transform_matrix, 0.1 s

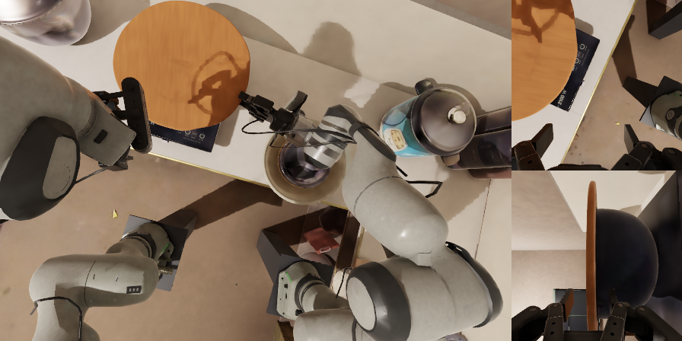R 551 112 237, 22 98 1, 0 1 -100, 50. L 325 332 382, 0 0 -100, -91 -42 0, 88. Camera 290 83 932, 9 -10 -99, 27 -96 12
right matrix: 0.975 -0.004 0.220 0.551 -0.220 0.007 0.975 0.112 -0.005 -1.000 0.006 0.237; gripper: 0.050
left matrix: 0.417 -0.909 -0.001 0.325 -0.909 -0.417 0.003 0.332 -0.003 0.000 -1.000 0.382; gripper: 0.088

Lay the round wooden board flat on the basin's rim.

right matrix: 0.974 -0.007 0.225 0.556 -0.225 0.007 0.974 0.129 -0.008 -1.000 0.005 0.237
left matrix: 0.418 -0.908 -0.001 0.325 -0.908 -0.418 0.002 0.332 -0.002 0.000 -1.000 0.382
